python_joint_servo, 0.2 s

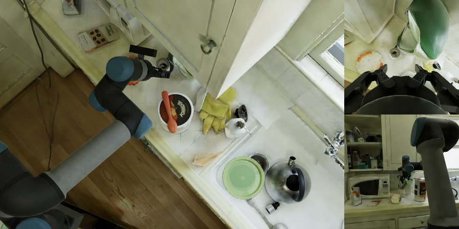R joints -201 -67 92 -140 -95 -31, 711 -149 211, 37 -23 -90, 10 -95 28, 85. Camera 367 -368 1535, 16 7 -98, 41 -91 0
arm.servo_j([-3.504, -1.170, 1.600, -2.443, -1.656, -0.533])
arm.gripper.move(0.085)

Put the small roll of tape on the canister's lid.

arm.servo_j([-3.488, -1.075, 1.721, -2.822, -1.626, -0.147])
